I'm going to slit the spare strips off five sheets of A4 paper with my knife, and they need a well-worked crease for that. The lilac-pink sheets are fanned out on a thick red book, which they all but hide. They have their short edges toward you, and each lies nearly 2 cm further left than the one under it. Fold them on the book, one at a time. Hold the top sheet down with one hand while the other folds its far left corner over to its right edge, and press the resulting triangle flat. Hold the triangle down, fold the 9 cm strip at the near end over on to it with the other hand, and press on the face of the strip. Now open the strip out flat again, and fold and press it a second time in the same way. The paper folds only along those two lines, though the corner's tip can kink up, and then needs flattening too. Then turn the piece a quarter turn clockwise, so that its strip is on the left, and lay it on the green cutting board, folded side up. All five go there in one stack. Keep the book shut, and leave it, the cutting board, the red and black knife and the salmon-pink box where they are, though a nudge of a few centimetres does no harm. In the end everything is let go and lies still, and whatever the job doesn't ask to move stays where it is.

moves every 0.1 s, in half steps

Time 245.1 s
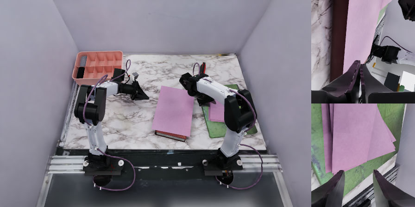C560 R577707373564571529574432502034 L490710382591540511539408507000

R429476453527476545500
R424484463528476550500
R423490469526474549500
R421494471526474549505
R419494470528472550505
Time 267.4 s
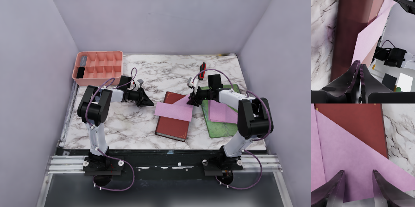C560 R546718385424558528535501594033 L496718377590541511540409512000

R511546475479502491500 L479548504511506491500
R511546475479502491500 L502558496508506497500
R511546475481504490500 L510556499510506497500
R511546475479504489500 L536534498512504497500
R511546475479504489500 L563516495514504498500
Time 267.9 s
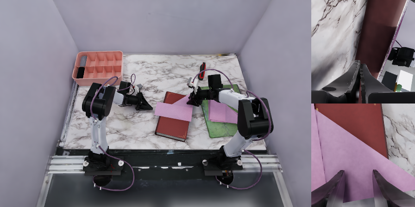C560 R546718385424558528535501594033 L496728375592539509538408511000

R511546475481504490500 L557500499512502497500
R511546475481502492500 L535494510510496499500
R511546475479502491500 L508490521508492501500
R509546475479502491500 L491492525506488503500
R511546475479504489500 L489484521504490504500
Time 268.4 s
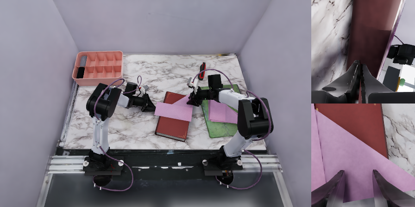C560 R546718385424558528535501594033 L503728372593537506537407507000

R511546475479504489500 L489472521505492505500
R511546475479504489500 L491458521505492505500
R511546475481504490500 L491444521506492503500
R511546475481504490500 L496424516510492503500
R511546475479502491500 L501414508510492501500
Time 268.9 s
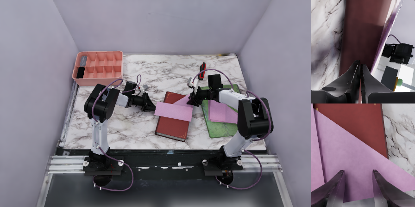C560 R546718385424558528535501594033 L503725372592538506537408509000

R509546475479502491500 L503412490510492503500
R511546475481504490500 L503418472508494503500
R511546475481504490500 L502438452504494504500
R511546475479504489500 L501450444501496506500
R511546475479504489500 L493470441501496508500
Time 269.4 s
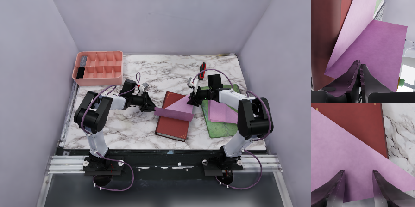C560 R546718385424558528535501594033 L503711364593537507537407506000

R511546475479502491500 L487482442501496508500
R511546475479502491500 L483500442503496508500
R509546475479504491500 L485512442503496508500
R511546475481504490500 L484528448505496507500
R511546475481504490500 L485536456507498505500
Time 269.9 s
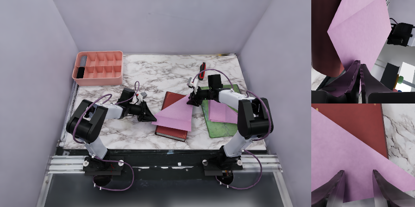C560 R546718385424558528535501594033 L500715349591541503541409510000

R511546475479504489500 L484538478512496503500
R511546475479504489500 L487536494516496502500
R511546475479504489500 L468518518518496500500
R509546475479502491500 L450508530516496500500
R511546475479502491500 L440498535514496502500
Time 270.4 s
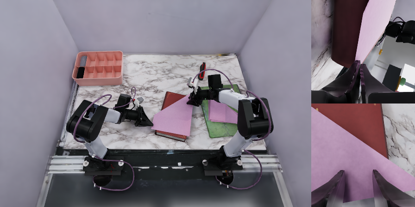C560 R546718385424558528535501594033 L496720346591542505541409509000

R511546475479504489500 L453494523510500501500
R511546475481504490500 L472500513508504499500
R511546475479504489500 L485506510510506499500
R511546475479504489500 L488508513510504499500
R511546475479504489500 L492514513508502499500
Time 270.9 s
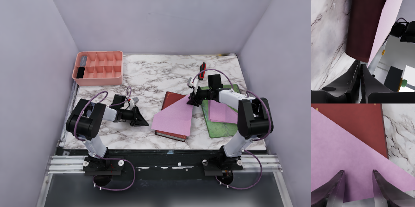C560 R546718385424558528535501594033 L490723348590543507542410509000

R511546475481502492500 L496512514508502499500
R509546475479502491500 L500510514508502497500
R509546475479504489500 L500510514510502497500
R511546475481504490500 L503510512510502497500
R511546475479504489500 L503510510510502499500
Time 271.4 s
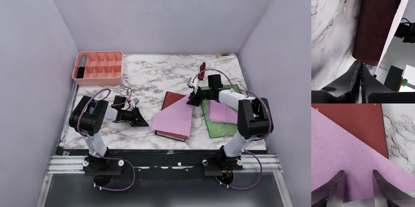C560 R546718385424558528535501594033 L490726348590543506542410509000

R511546475479504489500 L501506508508500499500
R511546475479504489500 L501502508508500499500
R509546475479502491500 L499500508506500499500
R509546475479502491500 L499500506
R511546475479504489500 L499500506
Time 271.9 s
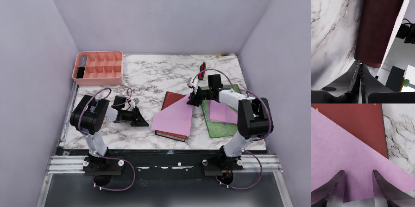C560 R546718385424558528535501594033 L490727349591542507541409507000

R511546475481504490500 L499500506
R511546475479504489500 L500498504
R511546475481504490500
R511546475479504489500
R511546475479502491500
R509546475479502491500
R511546475479504489500
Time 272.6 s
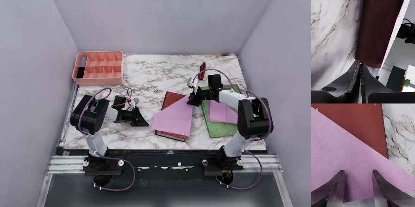C560 R546718385424558528535501594033 L490727349591542507541409506000

R511546475481504490500
R511546475479504489500
R511546475479504489500
R511546475479504489500
R511546475479502491500
R509546475479502491500 L527502497
R511546475481504490500 L553504494
R511546475481504490500 L551504494
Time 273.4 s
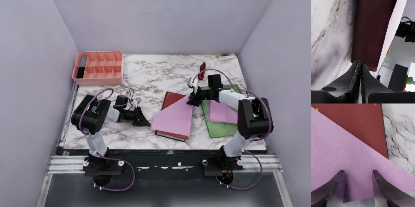C560 R546718385424558528535501594033 L494726348592540504540408502000

R511546475479504489500 L532508498498494504500
R511546475479504489500 L505504507495488505500
R511546475479504489500 L493502511495486505500
R511546475479502491500 L493492507495488505500
R509546475481502492500 L493482505495490505500
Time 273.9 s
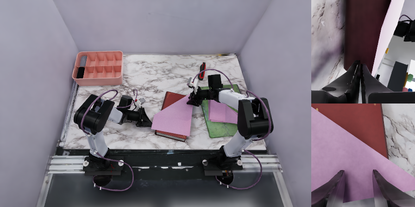C560 R546718385424558528535501594033 L497726347592540504539408502000

R509546475479504489500 L493470505497490506500
R511546475479504489500 L493460505497490506500
R511546475479504489500 L498452514495490505500
R511546475479504489500 L505448523493490505500
R511546475479504489500 L513446540493490507500
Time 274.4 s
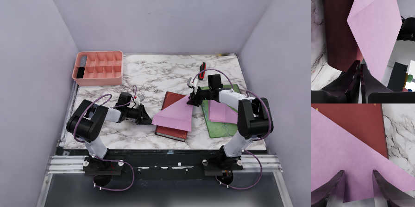C560 R546718385424558528535501594033 L498717348592539505539408501000

R511546475479502491500 L518446548493490507500
R511546475479502491500 L522454557493488509500
R511546475479504489500 L523464561493488511500
R511546475481504490500 L527480564493488511500
R511546475479504489500 L527500566490488513500
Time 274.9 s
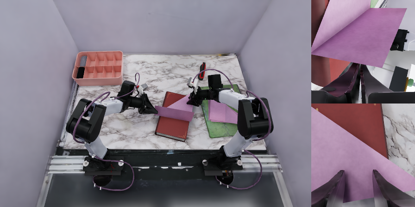C560 R546718385424558528535501594033 L503707360592539508539408499000

R511546475479504489500 L531526560486488513500
R511546475479504489500 L534540554486488513500
R511546475479504491500 L556536541489488523500
R511546475479504491500 L575524529494486532500
R511546475479504489500 L562512521497486530500
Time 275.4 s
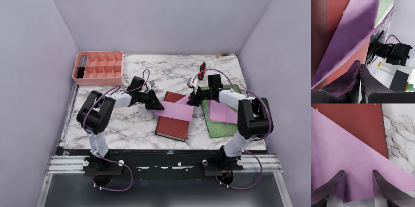C560 R546718385424558528535501594033 L513710366588547507547412503000

R511546475479504489500 L562512517496484534500
R511546475481504490500 L558526521493480541500
R511546475481504490500 L544530523492480537500
R511546475479504489500 L554530516493482539500
R511546475479504491500 L555534512491480543500
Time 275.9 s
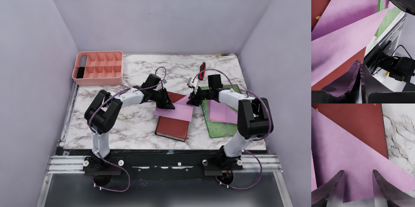C560 R546718385424558528535501594033 L525710367581558509559419502000

R511546475479504491500 L542530517492480537500
R511546475479504489500 L520544514492482531500
R511546475479504489500 L493562509487484527500
R511546475479504489500 L482568514487484525500
R511546475479502491500 L486564516488486521500
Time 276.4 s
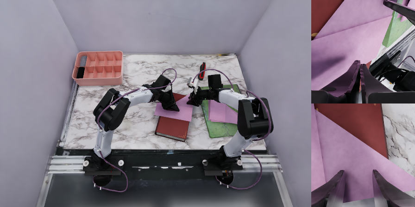C560 R546718385424558528535501594033 L532717367570571507571429507000

R511546475479504489500 L480556512491486521500
R511546475479504489500 L477548509494488519500
R511546475479504489500 L473546507493488521500
R511546475479504489500 L473546507493488521500
R511546475479504489500 L468554502493488523500
R511546475479504491500 L464560500491488525500
R511546475479504491500 L462564500491488527500
R509546475479504489500 L458570497491488529500
R511546475479504489500 L456574497488488531500
R511546475479504489500 L452580494488488533500
R511546475479504489500 L451584492488486535500
R511546475479504489500 L451584492488486535500
R511546475479504491500 L451584492488486535500
R511546475479504491500 L451584492488486535500
R511546475479504489500 L451584492488486535500
R511546475479504489500 L451584492488486535500
R511546475479504489500 L451584492488486535500
R511546475479504489500 L451584492488486535500
R511546475479504489500 L451584492488486535500
R511546475479504489500 L451584492488486535500
R511546475479504491500 L462562494491490527500
R511546475479504489500 L476540497494494517500
R509546475479502489500 L488518497497498510500
R511546475479504489500 L500498500500500502500
R511546475479504491500 L500472500
R511546475479504489500 L498446502
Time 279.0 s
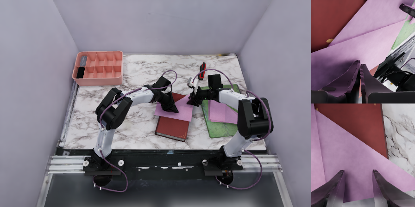C560 R546718385424558528535501594033 L531720367568573506572431509000

R511546475479504489500 L468446500501502490514
R511546475479504489500 L440450499505504474510
R511546475479504489500 L426462495505504470509
R511546475479504489500 L415468500508502465508
R511546475479504489500 L425464503511506457509
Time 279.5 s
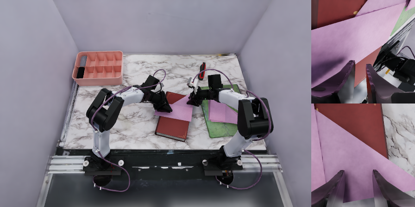C560 R546718385424558528535501594033 L521717366575566503566425512012

R511546475479504489500 L436464499513508459507
R511546475479504489500 L432462500513510455511
R511546475479504489500 L430458498516512453510
R511546475479504489500 L434462494515512455507
R511546475479504491500 L430472496514510463511
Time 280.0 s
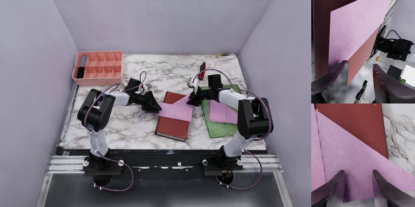C560 R546718385424558528535501594033 L506715366588547502546412511029

R511546475479502491500 L430482498516510470511
R511546475479504489500 L424492499513510473508
R511546475481504490500 L448522496510508481500
R511546475479504489500 L479550488505508489500
R511546475479504489500 L531558473498506496500
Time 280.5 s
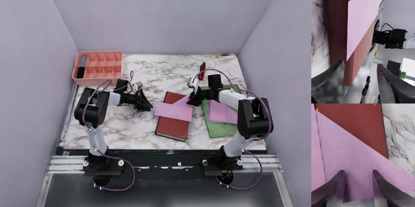C560 R546718385424558528535501594033 L494716368595532503532405502039

R511546475479504489500 L566548469496506498500
R511546475479504489500 L561520479
R511546475479504489500 L540506499
R509546475479504491500 L515508512500490504500
R511546475479504489500 L498510514495488505500
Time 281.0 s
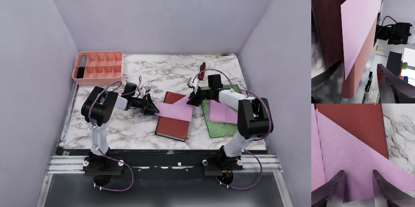C560 R546718385424558528535501594033 L503719363596529497529404498039

R511546475479504489500 L497510510493488507500
R511546475479504489500 L495502505493490505500
R511546475479504489500 L495492505495490505500
R511546475479504489500 L495478505495492505500
R511546475479504489500 L495464505495492505500
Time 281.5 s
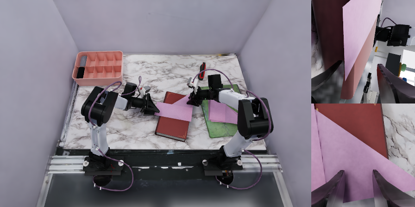C560 R546718385424558528535501594033 L503719364595530498530405500039

R511546475479504489500 L500452504497492506500
R511546475479504489500 L504440504498494504500
R511546473479504489500 L513438506
R511548473479504489500 L521442507
R511550473479504489500 L536448506
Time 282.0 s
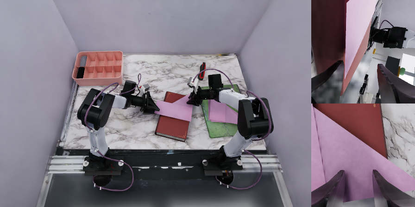C560 R546718385423557528535501594033 L503714364594533500533406503040

R511550473479504489500 L550450506
R509538479483504490500 L550448506504498496492
R506528485487502490500 L543446511506496497492
R503512492493502493500 L532444516509494495480
R500494500498500496500 L528442519511494493485
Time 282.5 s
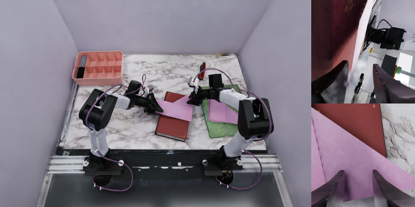C560 R546717385423557528535501594033 L509713362594535497535406507024

R500468500 L524444519513494493479
R500440500 L522448519513494493488
R500432498 L518454518513494495493
R505414493517502494500 L514460518510494497500
R508402485533504490500 L508464517508494499500
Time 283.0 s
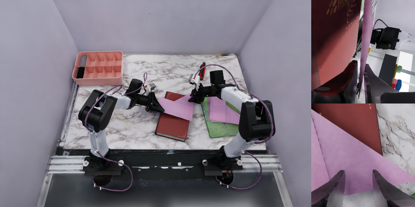C560 R548710385426560530537499593033 L511709362595532498532405504007

R512394479544506485507 L508462517506494499493
R513398475548508482507 L506458515506494501493
R515412478546508481510 L506448515504492500500
R518424480545510479505 L502444514502492502500
R518434484547510479508 L510446533494492497500
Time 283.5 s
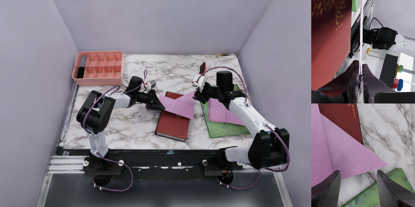C560 R551692380434555551539468586045 L512704364595531498531405502003

R516436486549512480505 L516448552489492493500
R512440487553512480508 L520454567481494490498
R509442493555512480505 L522468569473496487498
R506444497557512480508 L518482569469496486498
R506448499559514481505 L517480562469496486498
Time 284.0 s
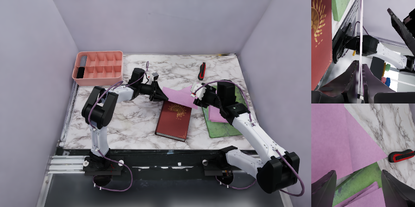C560 R552685375443548567536441572056 L516697374597524497524404511003

R506450499560514483507 L520472555472498483498
R506450501562516483500 L522466551474498481498
R504448500562516485507 L521468545476498481498
R502446500564516485505 L521472541476496481498
R504444500564518487508 L522472539476496481498
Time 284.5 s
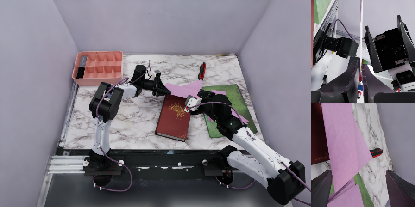C560 R551685371451533581527418550066 L520695382599514494515404525003

R506442499566518488505 L524470537476496481498
R506438497566518490507 L519474528484498486498
R507434495568518490500 L514476520489496491498
R505456507547516491509 L507480513495496493498
R506480519527516491507 L507484511496496496498
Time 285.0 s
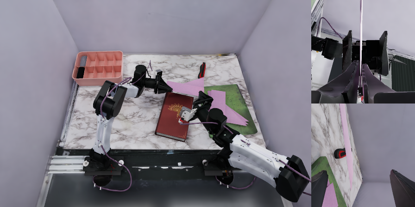C560 R550684369458516589516404524078 L522692385600507493509406534003

R502490536509516493505 L507488511
R495500544499512494500 L505494511
R488492549498510496500 L505496511
R484468554502510502500 L505500509
R483456558505510505500 L505504509
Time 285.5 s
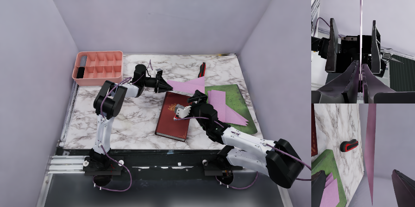C560 R549693374465528589505405531080 L522691385600505493507406534003

R483460556505510505500 L503504506
R489462545507508507500 L502502504
R489466539507508507486
R490464535509506509486
R490462535509506509490
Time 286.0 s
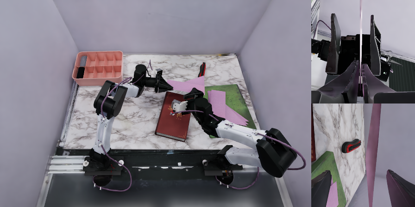C560 R547695381469534589502407536067 L523691386600506495507407535003

R490462533509506509500
R490462531509506509500
R491464529509506509482
R493468529509506507482
R495466526509506509469
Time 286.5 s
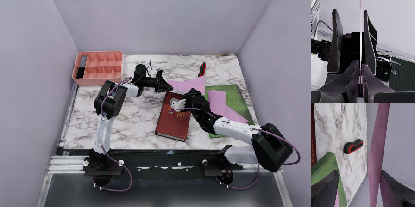C560 R546697383470536588501407538046 L523691386600506495507407535003

R495460524511504509481
R496458520513504512469
R496470516509502509481
R494472515507502509475
R495484511503502506487
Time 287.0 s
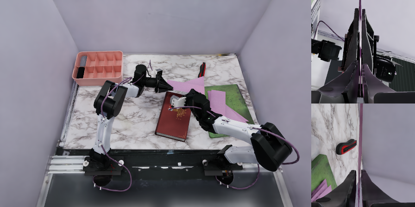C560 R546693385471531591504406534007 L523691386600506495507407535003

R495488509502502504494
R495494505
R495494505
R495494505
R497494506
R498494504 L500498496
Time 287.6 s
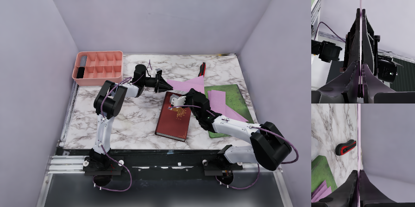C560 R545693386471531591505406533003 L522691387600506496507406534003

R500494502 L502498496
R498494502 L503498494
R500494502 L503498494
R500496502 L503498494
L503500494
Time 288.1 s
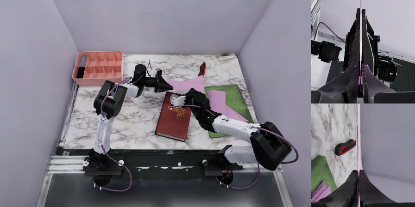C560 R546692386472530591505406533003 L522691387600506496507406534003

L503500494
L503500494
L503500494
L503500494
L503500494
L502500496
L500500496
L500500496
L500500496
L500500496
L500500496
L500500496
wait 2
L500500496500502500522
L498500496500502500522
L492500499500500500525
L476500515502492500507
R515502496498512500498 L440500529502488502500
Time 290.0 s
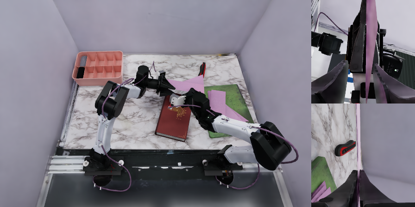C560 R545692386471530591506406533003 L524691382599505488509407535029

R527504493498524498498 L411496534502486502496
R537506492496532498498 L395490536504486500500
R552510490494546497498 L400486525515478506500
R558514485492554497498 L414488510523472513500
R567518482490560497498 L424494497528468519500
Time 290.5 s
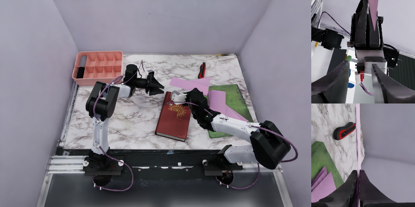C560 R551692386489532594511406533003 L509690382600508495510407535026

R573522478488564497498 L428496500531462524500
R577522475489566495498 L424508509531458526500
R578522473489568495498 L422522515529454530500
R578522469489568493498 L422528515527452531500
R581522465489568493498 L422528513527452531500
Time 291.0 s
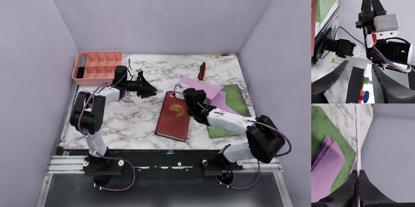C560 R560694385519537591521408533003 L500687378598517511515404522026

R583520463491568491498 L420526513529454532500
R587520462491568489498 L420522515529454532500
R587518460491568489498 L418524517528454534500
R591516458489570487498 L416524514526452533500
R592512454490570485498 L416524514526452533500
